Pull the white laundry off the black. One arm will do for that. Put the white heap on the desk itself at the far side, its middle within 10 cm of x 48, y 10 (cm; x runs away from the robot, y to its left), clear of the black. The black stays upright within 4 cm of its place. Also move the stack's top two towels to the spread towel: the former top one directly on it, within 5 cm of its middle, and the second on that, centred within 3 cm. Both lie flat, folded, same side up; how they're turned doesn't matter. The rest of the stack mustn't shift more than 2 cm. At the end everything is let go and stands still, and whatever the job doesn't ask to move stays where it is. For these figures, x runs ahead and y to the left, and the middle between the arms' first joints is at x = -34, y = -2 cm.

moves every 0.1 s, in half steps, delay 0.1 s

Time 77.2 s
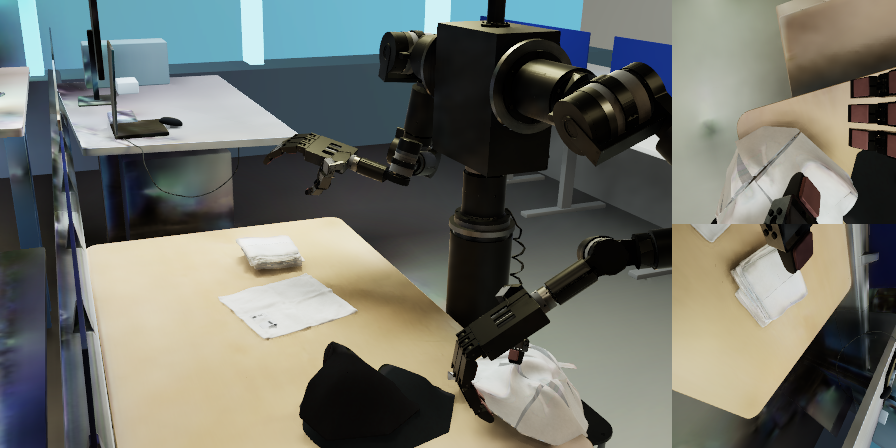C520 R477677815413536467465501594117e576670856 L586702579477568570538440571085e699629581

L513486498492524516500e524440481
L513482498492522516500e522438480
L515480499492524516500e516436478
L515474501491524518500e513436477
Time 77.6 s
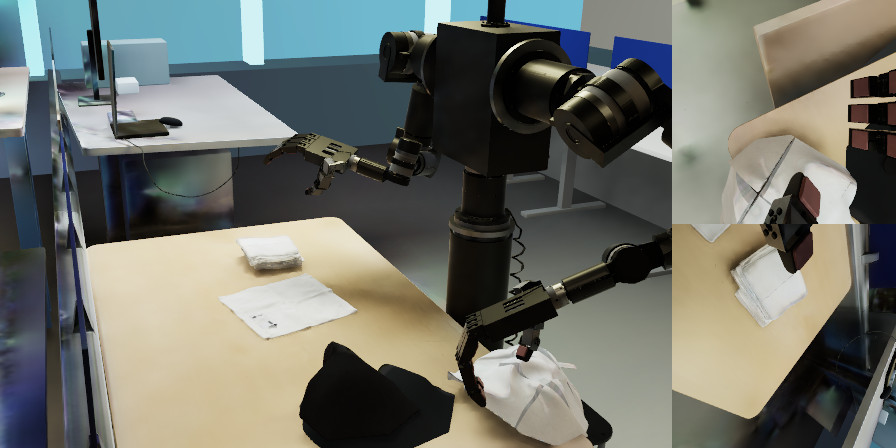C520 R477677815413536467465501594117e576670856 L588698579481570569561453564085e705614576

L515472499489522519500e509436480
L513464505497518520500e504436478
L512460502495518519500e500438477
L511456500492516521500e496440477
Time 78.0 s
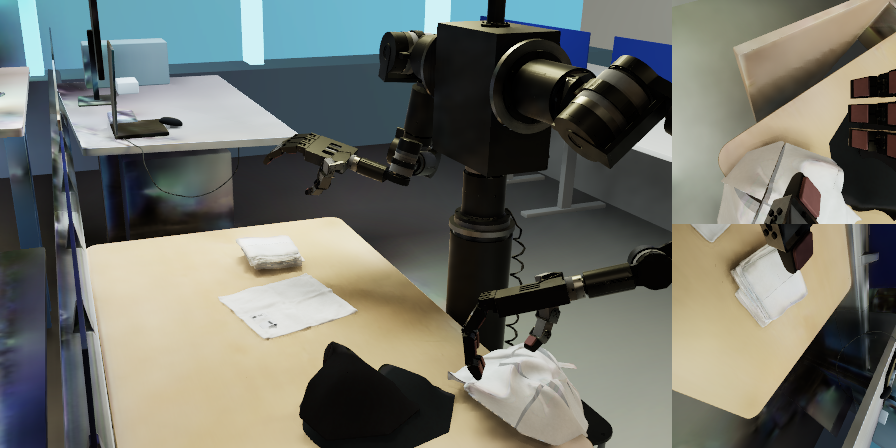C520 R477677815413536467465501594117e576670856 L590690580481571568578469555085e706600571

L511454500494516521500e494442476
L511452500496514522500e489446477
L511448498494512521500e487448478
L510448497494512521500e483450477
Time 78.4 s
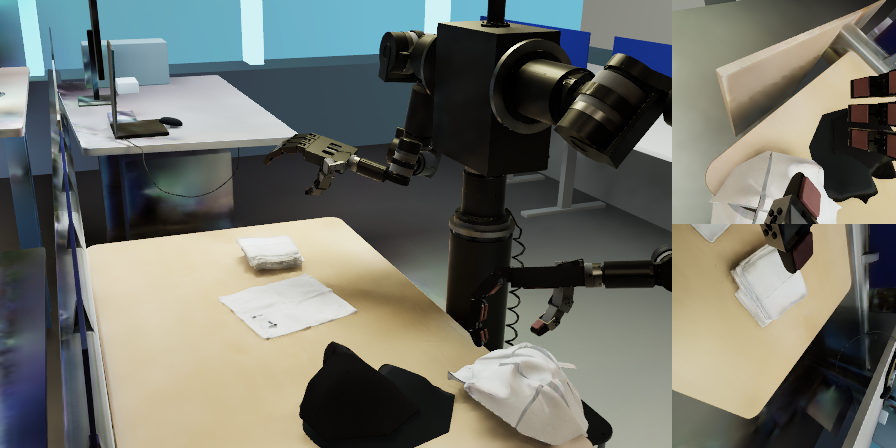C520 R477677815413536467465501594117e576670856 L592679580476571567588486546085e704588566

L510448497497510520500e480454478
L508446495497508520500e480458480
L508448495497508520500e478462479
L507450494499506519500e477466481
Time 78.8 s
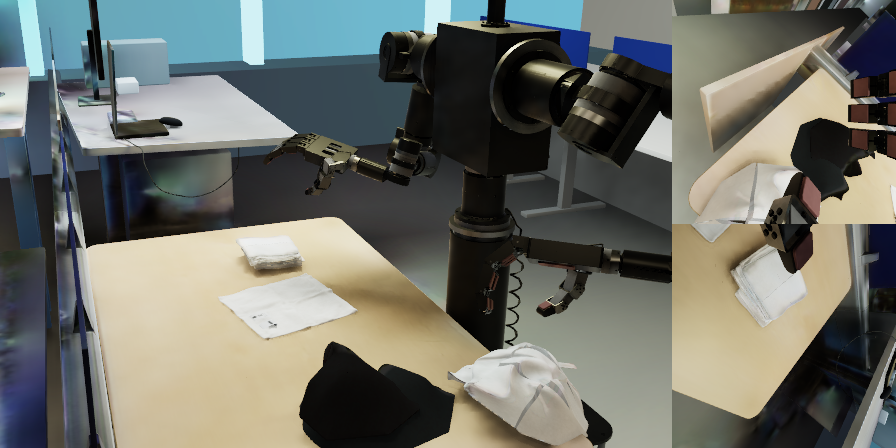C520 R477677815413536467465501594117e576670856 L593666579469568567592503539085e700579561

L507452494500504517500e478470484
L505454491498504516500e480472484
L505456491499504515500e480476486
L505462493500502513500e481478487
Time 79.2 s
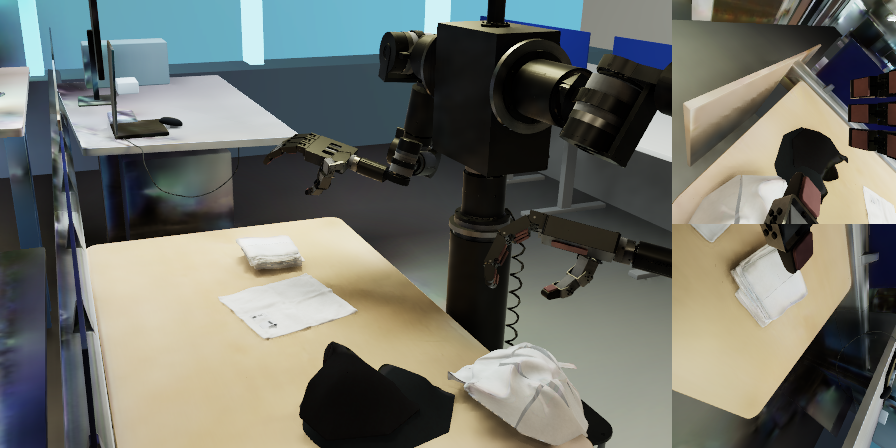C520 R477677815413536467465501594117e576670856 L595655578462563568592516536085e696572558

L505468493500500513500e483484489
L503472492500502511500e486486491
L501478492500502506500e488488493
L500484494499500504500e491490497
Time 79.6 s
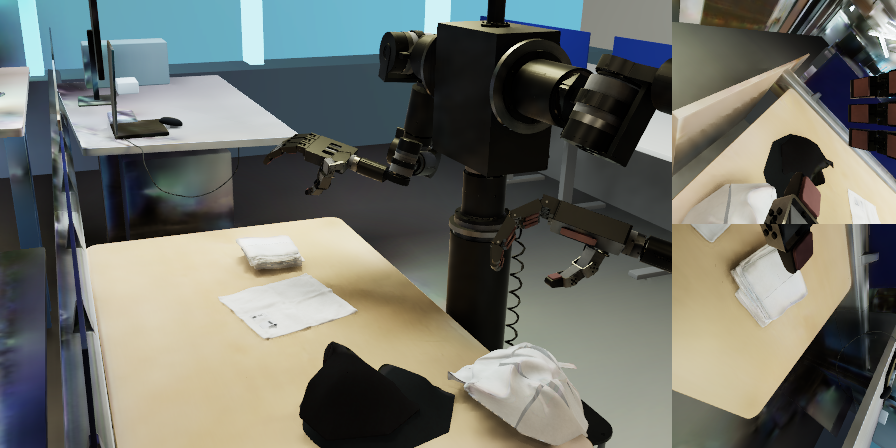C520 R477677815413536467465501594117e576670856 L595648577458560568591524535085e693569555

L503492497e494494498
Le499500497
hold
hold
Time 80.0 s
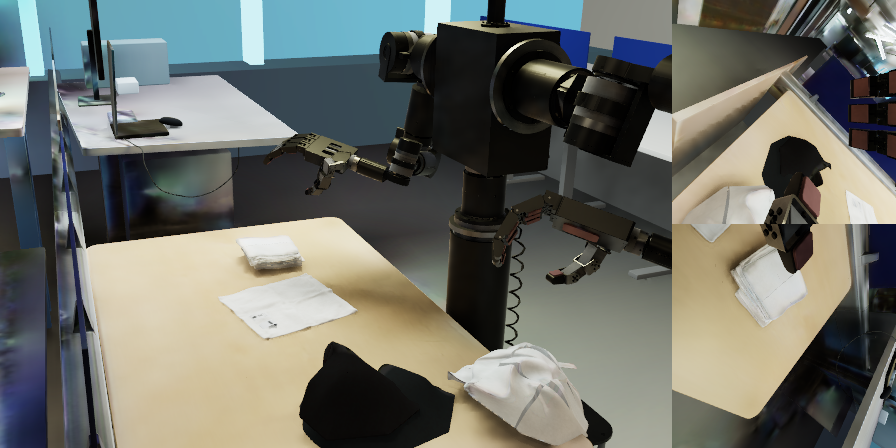C520 R477677815413536467465501594117e576670856 L596647577458560568590525534085e692568555

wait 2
L502510488508492496510e511508506
L508524477514484490510e511508504
L516540461526474482500
L525556449535468474500
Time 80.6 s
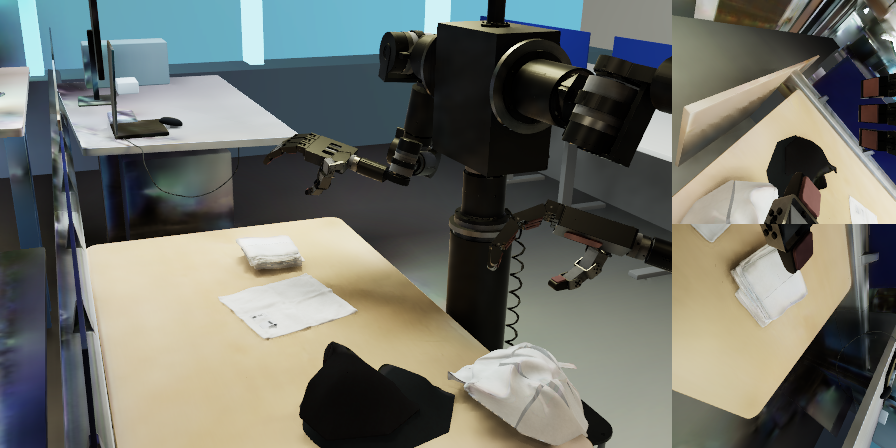C520 R477677815413536467465501594117e576670856 L597649574455557569589520541095e693569556

L536564449539462474500
L542570454546458474500
L549570465548460475500e503506499
L553568472549460477500e495502492
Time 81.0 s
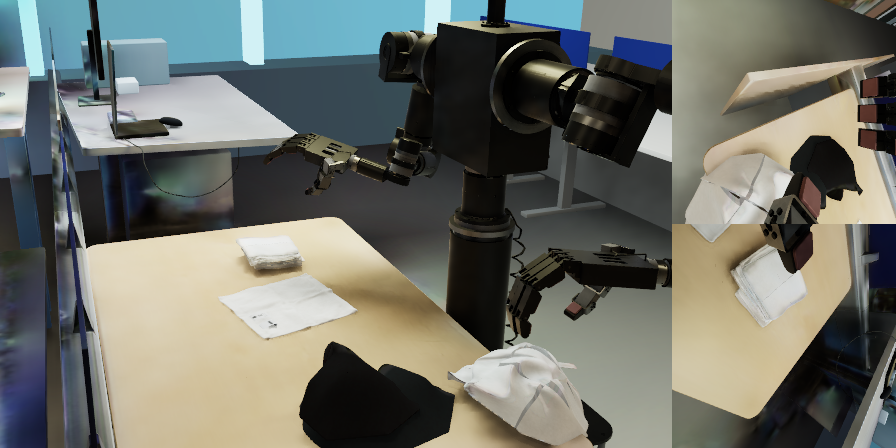C520 R477677815413536467465501594117e576670856 L606666562444543571571480568094e698571559

L556568486551460478500
L555564490549458482500
L558562498550458484500
L558560504550458484500
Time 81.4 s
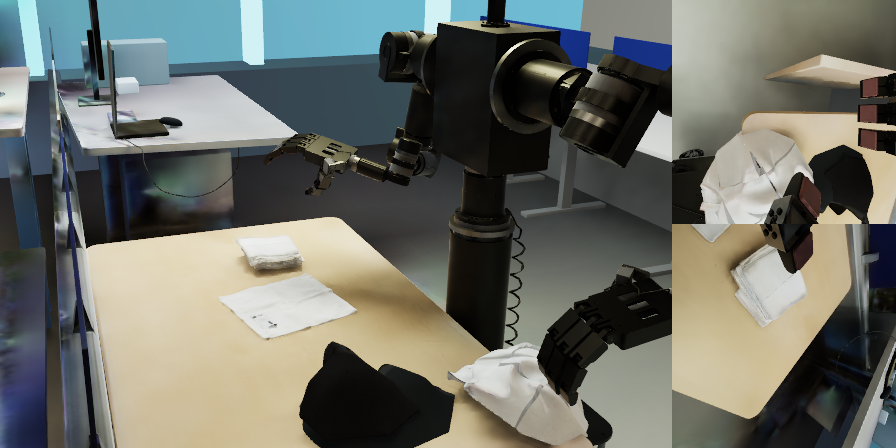C520 R477677815413536467465501594117e576670856 L618680559427525564542442570094e699573560

L557558512550458486500e509512505
L557554519551456489500e507512505
L556550527551456489500
L553548530550456491500
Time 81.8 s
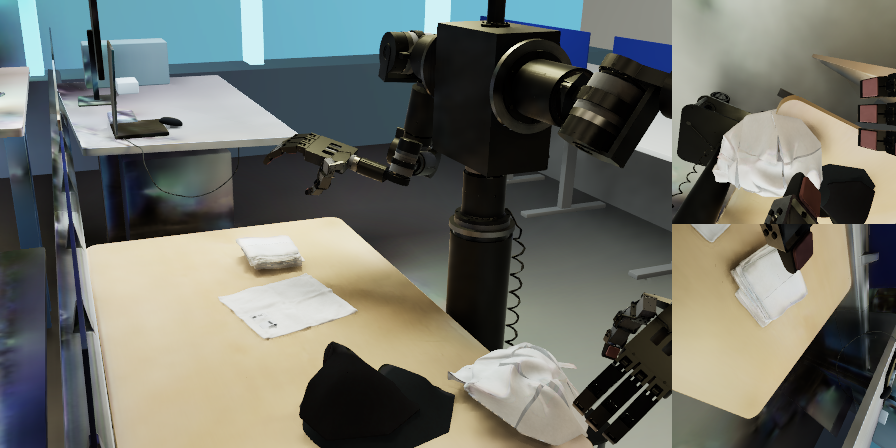C520 R477677815413536467465501594117e576670856 L631693563411511544513414549094e702576562

L552546534548454492500
L550542537548454492500
L547538541549452494500
L544536542547452494500
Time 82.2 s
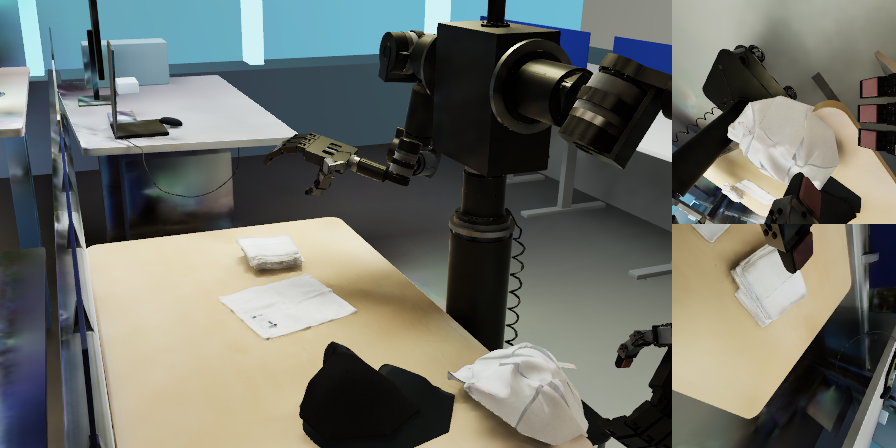C520 R477677815413536467465501594117e576670856 L642703571401506512496401514094e706579566

L542534547545452493500e506514507
L540530549544450495500e507514505
L535528549544450495500
L537526552543450494500
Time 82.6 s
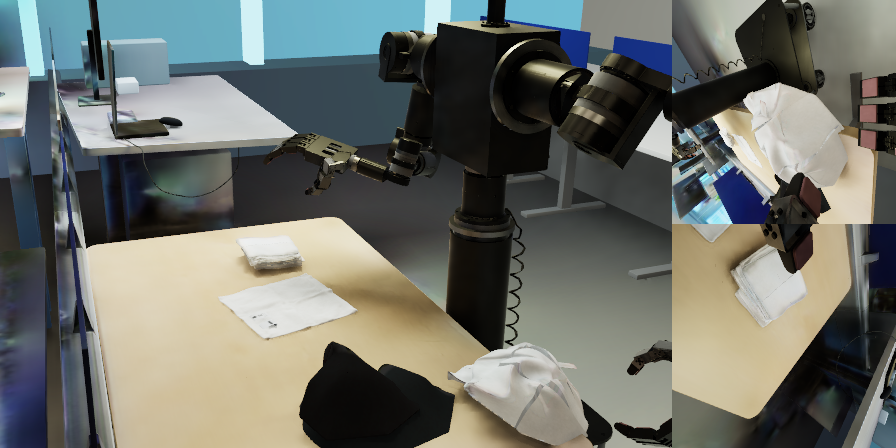C520 R477677815413536467465501594117e576670856 L651710581404512476494403475094e708582568

L535524551543448494500
L534524553543446494500
L532520548536450494500
L528516546532456493500
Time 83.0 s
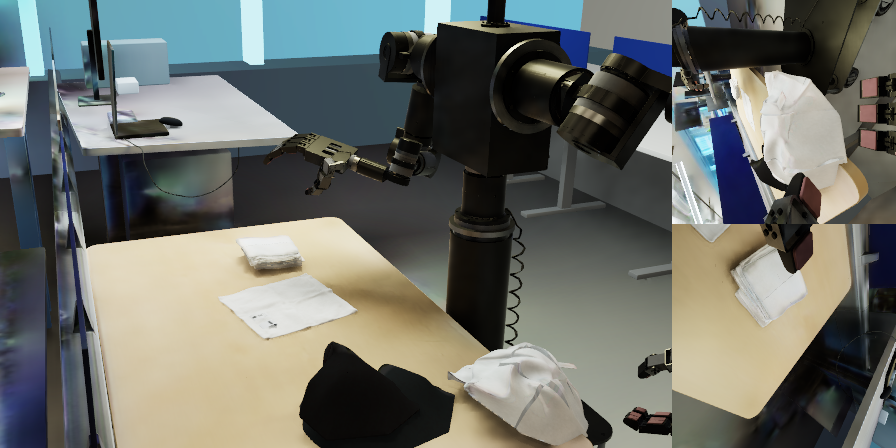C520 R477677815413536467465501594117e576670856 L659715593421529446507417445094e710584571

L520512539528462493500
L516510531523468496500
L511508521516478497500
L510506514510486497500
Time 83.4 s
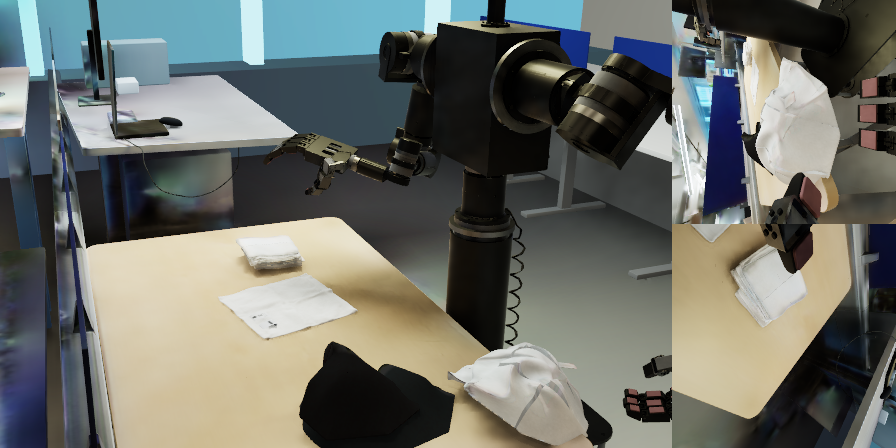C520 R477677815413536467465501594117e576670856 L663718601439544434521429433094e711586572

L504502508505492498500
hold
hold
hold
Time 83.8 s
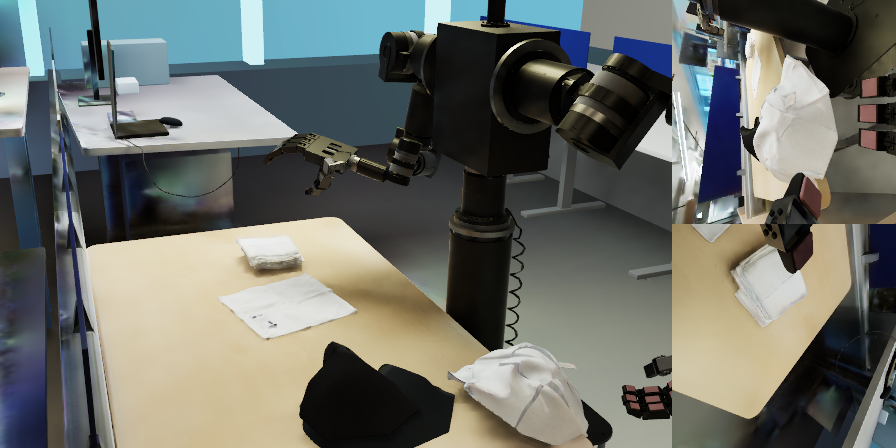C520 R477677815413536467465501594117e576670856 L664718602443548433523431432094e711587572

hold
L497516509500498506500
L494532517500494511500
L491552531502490518500
L485568541504488525500
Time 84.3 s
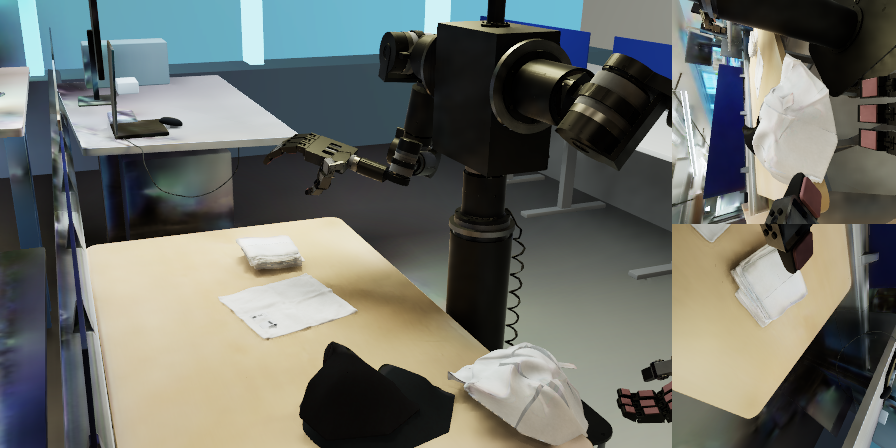C520 R477677815413536467465501594117e576670856 L663723605442544431530433432094e715593580

L484572545504486525500
L482572544502484524500
L472568543501482526500
L458562538500482528500
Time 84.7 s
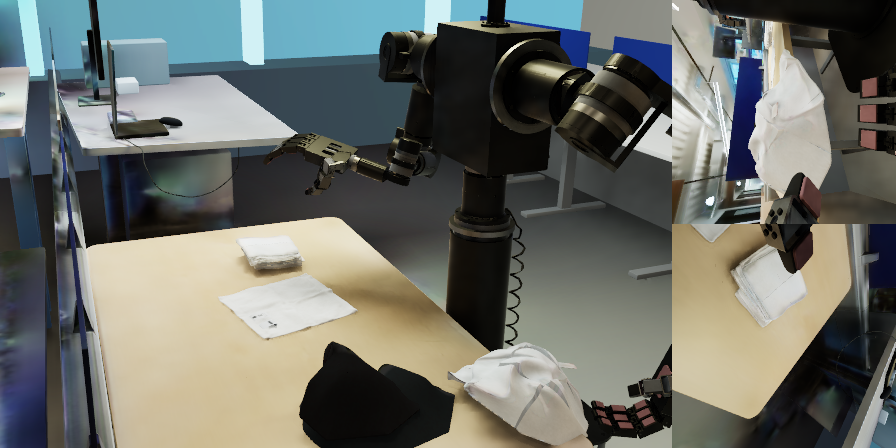C520 R477677815413536467465501594117e576670856 L660737613441535427546441434094e722609604

L458550527500482523500
L462542522501484520500
L469528516501488515500
L478520509500492511500
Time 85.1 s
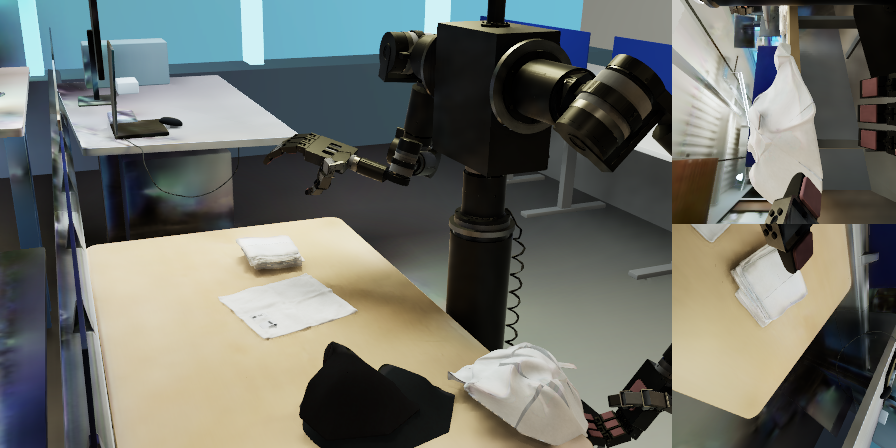C520 R477677815413536467465501594117e576670856 L651748621444525421563452439094e716627633

L488510504501496504500
L496504501
L500500500
hold
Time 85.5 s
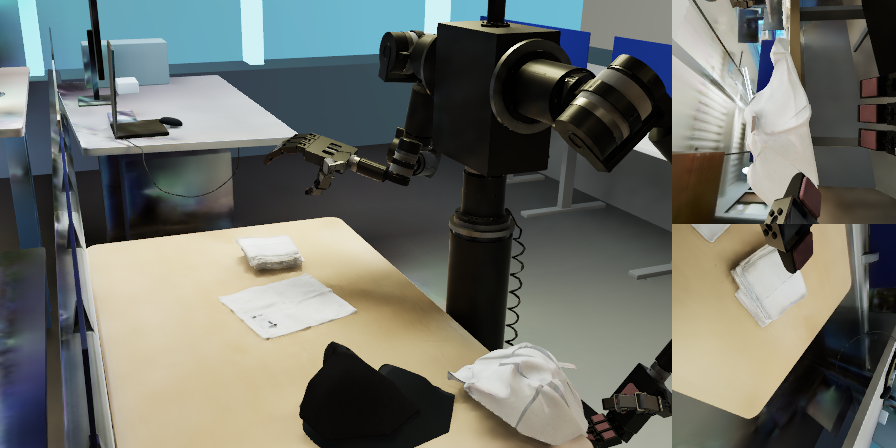C520 R477677815413536467465501594117e576670856 L648750622446523419568455442094e713632637

hold
L487490500501492492500
L477482498502482482500
L467472503506480479500
L465470502507478475500
L461472501504480476500
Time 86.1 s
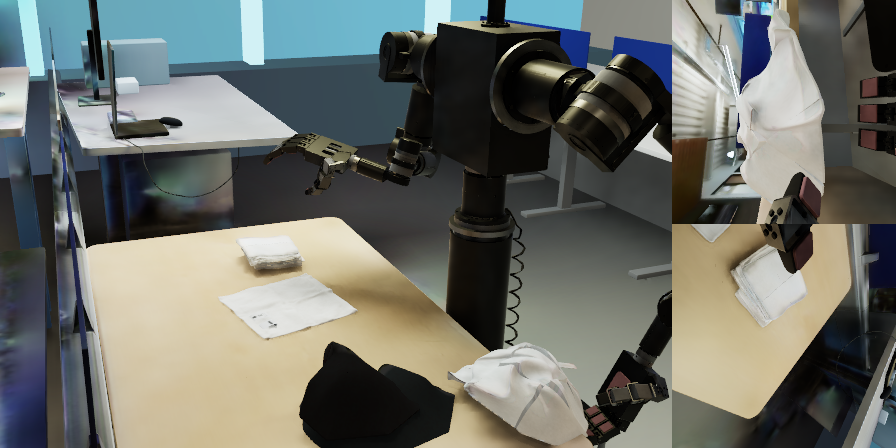C520 R477677815413536467465501594117e576670856 L644747621463532413568446451094e717626631

L459476502506480479500
L464484500505484487500
L464492500502490494500
L475498499502494494500
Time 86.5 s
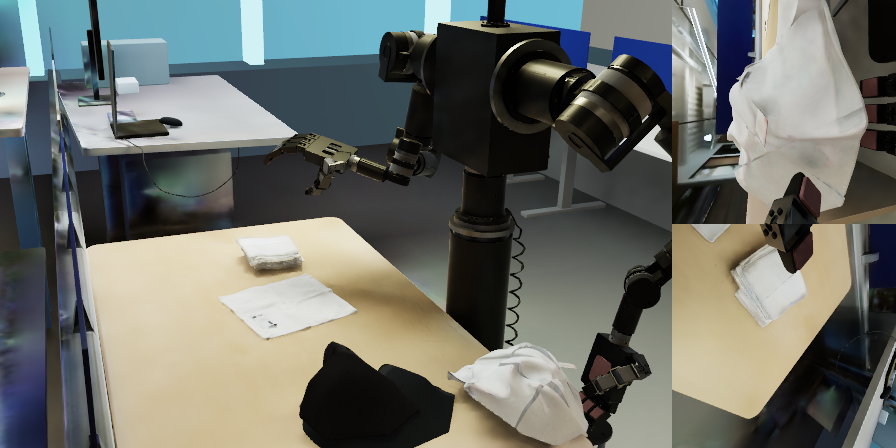C520 R477677815413536467465501594117e576670856 L637743621479539410566438458094e717627623

L477500500503496497500
L477502498501496496500
L477500498
L487498502
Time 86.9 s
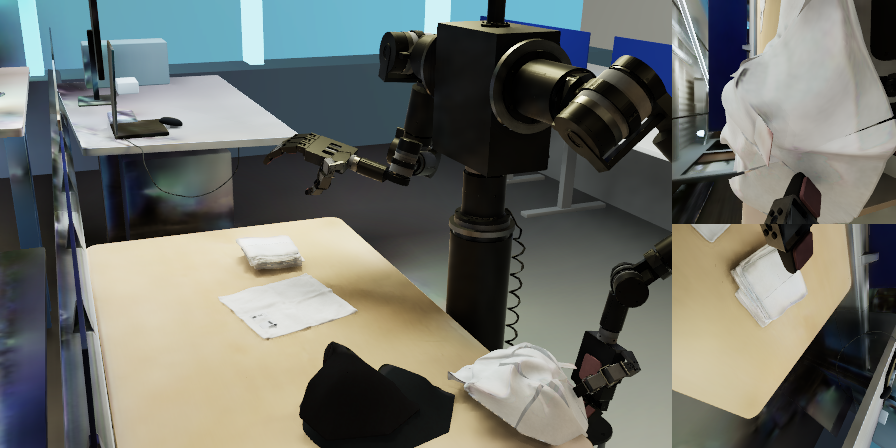C520 R477677815413536467465501594117e576670856 L631743621485541410565436460095e715631623

hold
hold
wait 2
L500500500500500500493
L500500500500500500493
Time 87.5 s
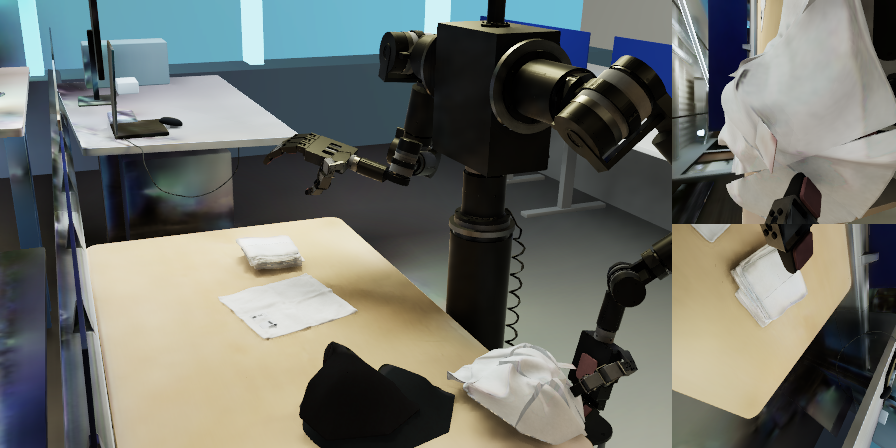C520 R477677815413536467465501594117e576670856 L630743621485541410565436460091e714632623

L500500500500500500487
L500500500500500500487
L500500500500500500487
L500500500500500500487
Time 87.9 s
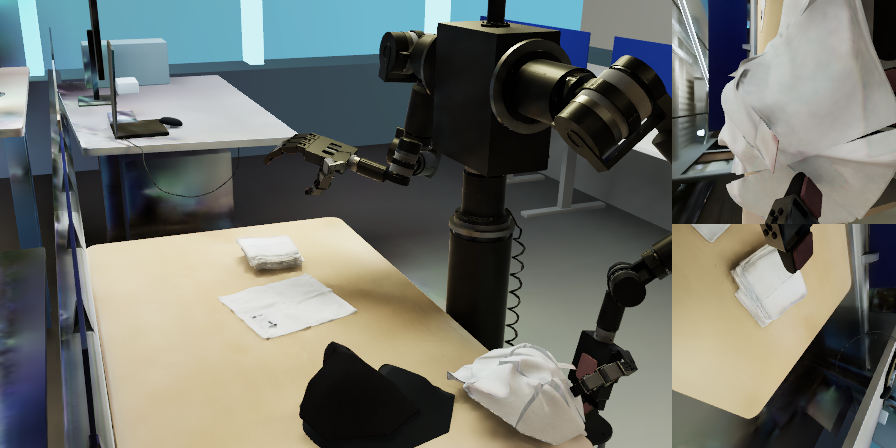C520 R477677815413536467465501594117e576670856 L630743621485541410565436460065e714632623

L500500500500500500487
L500500500500500500487
L500500500500500500494
L500500500500498500487
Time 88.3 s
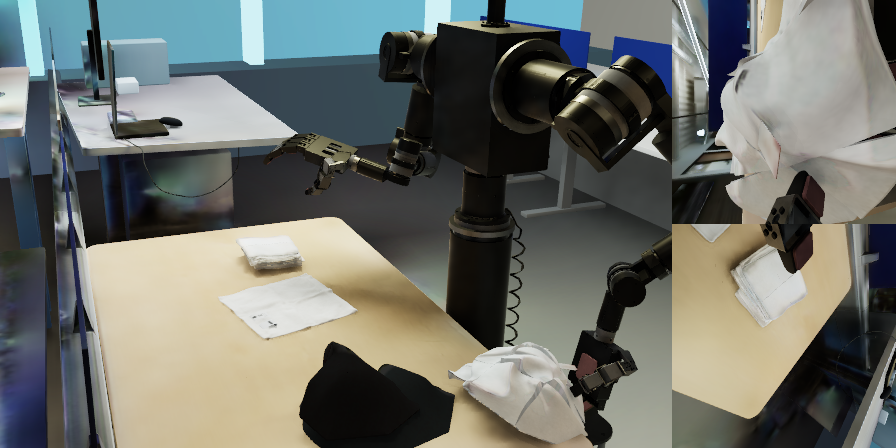C520 R477677815413536467465501594117e576670856 L630743621485541410565436460042e714632623

hold
hold
hold
hold
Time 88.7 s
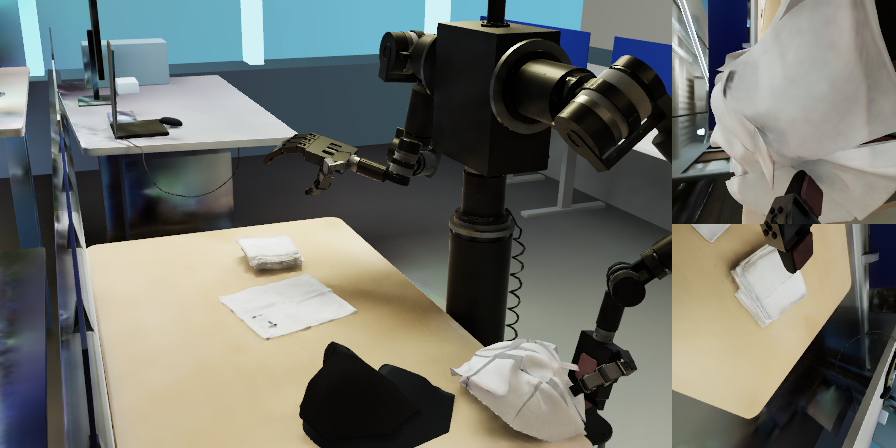C520 R477677815413536467465501594117e576670856 L630743621485541410566436460034e714632623

hold
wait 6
L500500500500500500491
L500500500500500500491
L500500500500502500485
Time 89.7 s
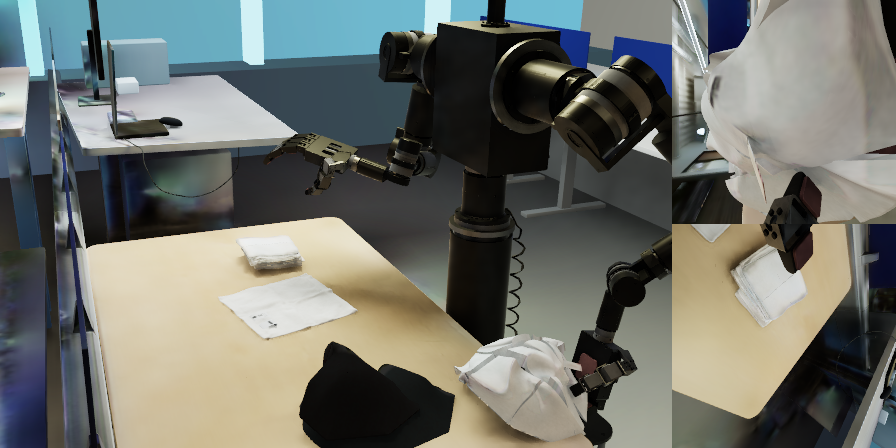C520 R477677815413536467465501594117e576670856 L630743621486541410566436460025e714632624

L500500500500502500484
L500500500500500500496
hold
hold
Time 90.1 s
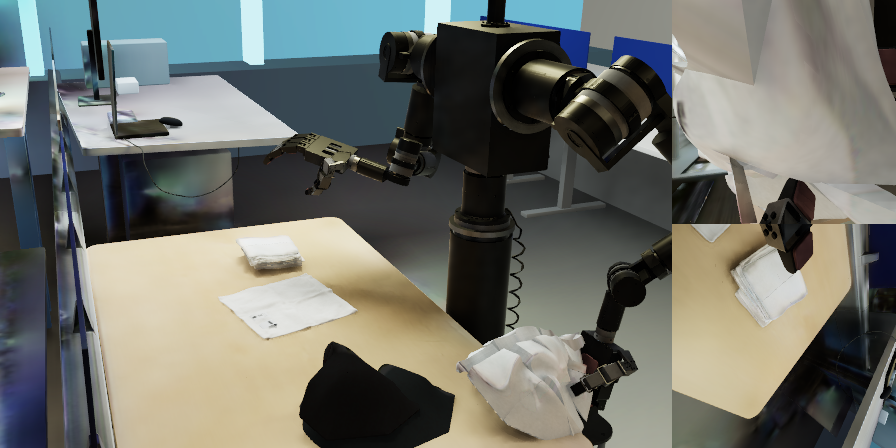C520 R477677815413536467465501594117e576670856 L630743621485541410566436460000e714631623

hold
hold
hold
hold
L496482499
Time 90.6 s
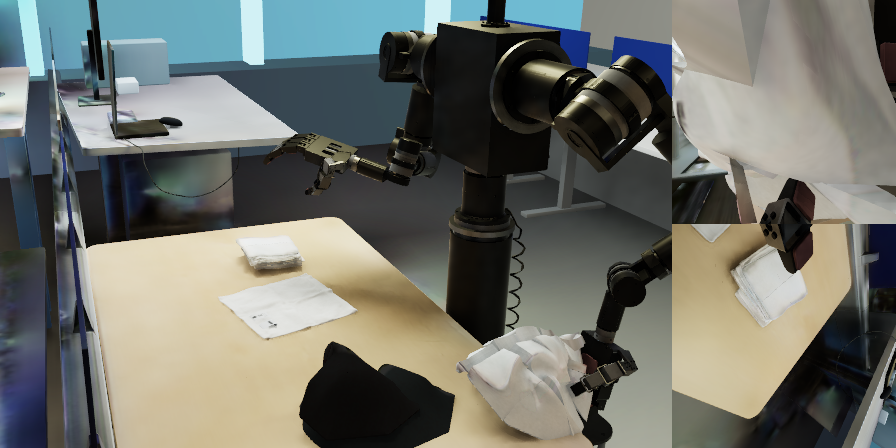C520 R477677815413536467465501594117e576670856 L630743621485541410566436460000e715631623

L494464498499502504500
L494456498498502506500
L494454498498502506500
L496458499498502506500
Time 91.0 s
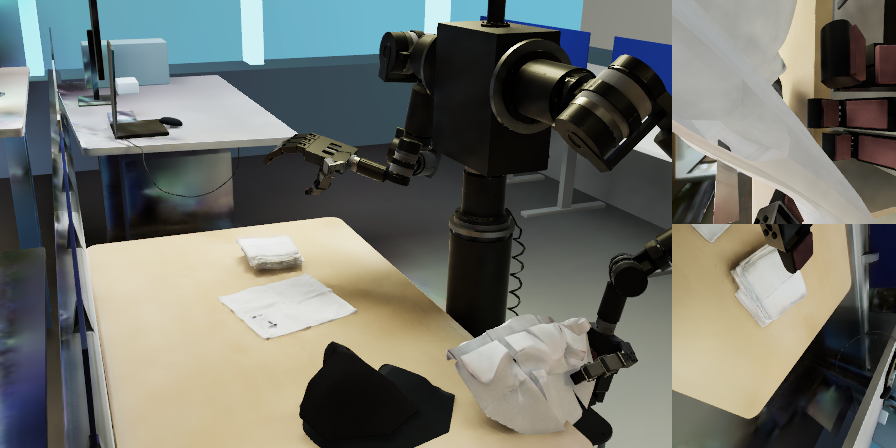C520 R477677815413536467465501594117e576670856 L629735621483540410567437460000e717628623

L499464497499502504500
L498482499
hold
hold
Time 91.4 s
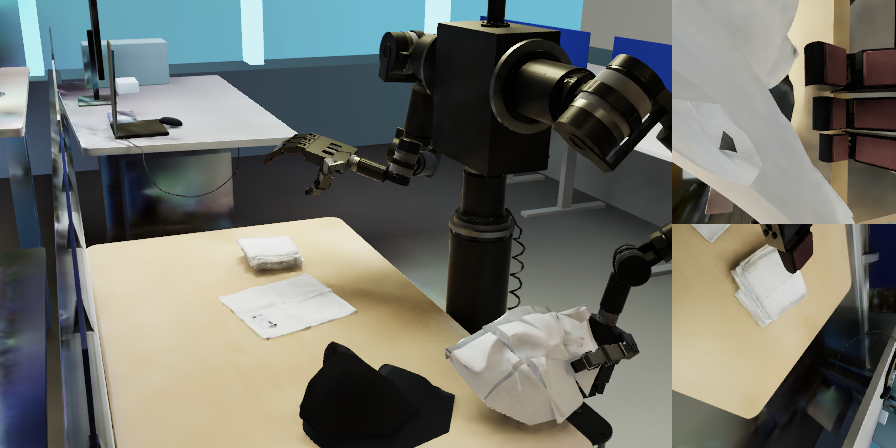C520 R477677815413536467465501594117e576670856 L628729621481538410568439460000e719624622

hold
hold
hold
hold
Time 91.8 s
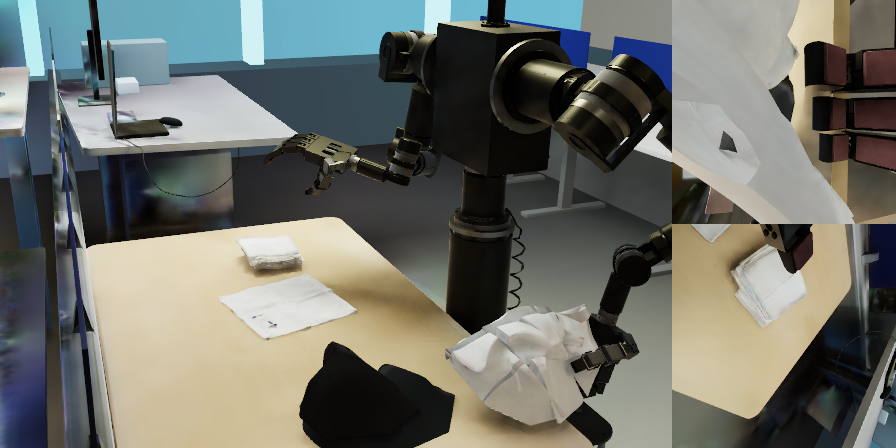C520 R477677815413536467465501594117e576670856 L628729621481538410568439460000e719624622

hold
hold
hold
hold
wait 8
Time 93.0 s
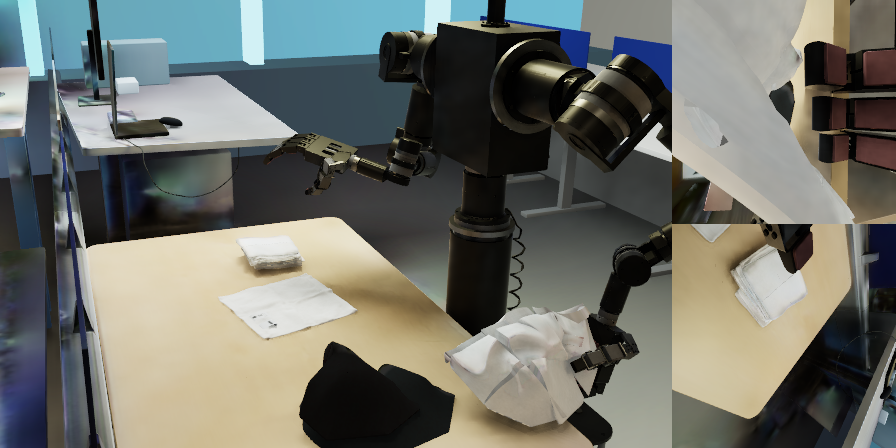C520 R477677815413536467465501594117e576670856 L628729621481538410568439460000e719624622

hold
hold
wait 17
L496482499498502506500
L492462499498502510500
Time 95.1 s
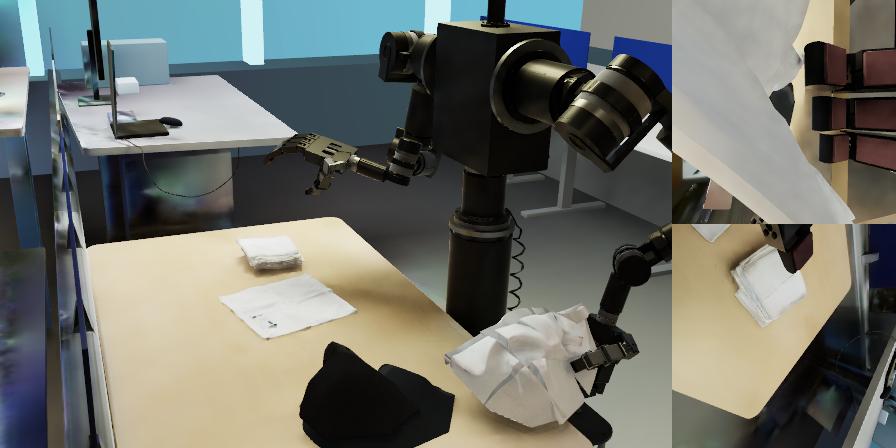C520 R477677815413536467465501594117e576670856 L628729621481538410568439460000e719624622

L489450500497504514500
L487440502494506517500
L487438502494506517500
L485438501494506517500
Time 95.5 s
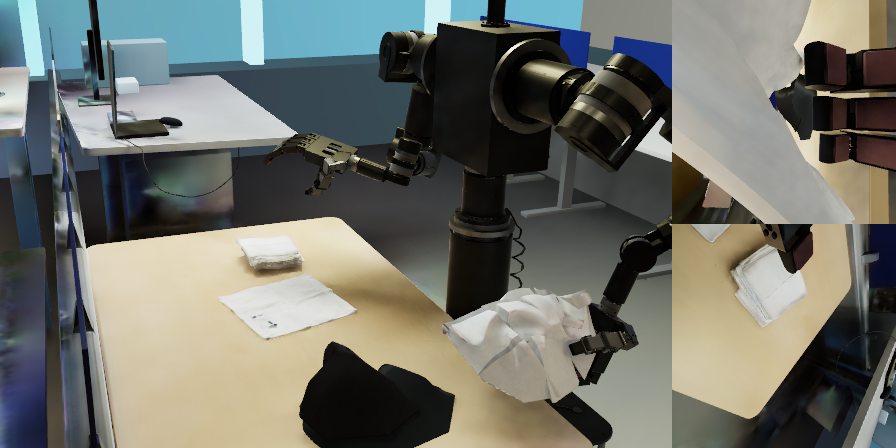C520 R477677815413536467465501594117e576670856 L625718620474533409573445459000e722617622

L483440500494506517500
L481440499496506518500
L479440499495508519500
L477440498494508521500
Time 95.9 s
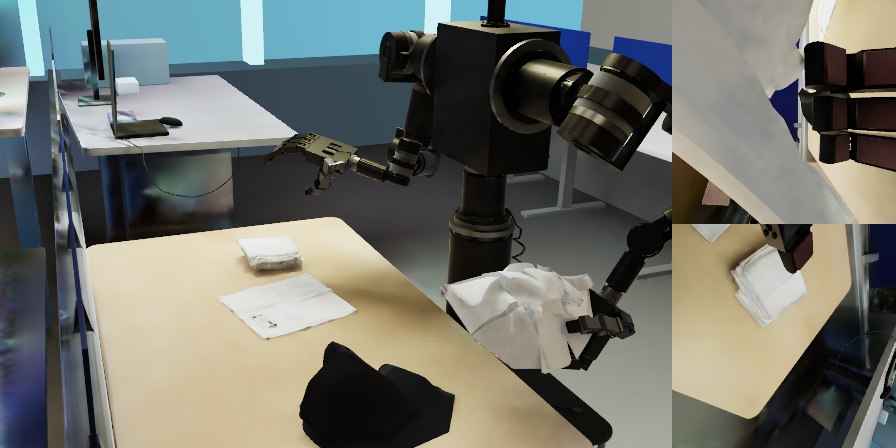C520 R477677815413536467465501594117e576670856 L621705620466525409579455458000e725610624

L476442496494508521500
L475444497495508519500
L475444497495506519500
L474442497494508521500
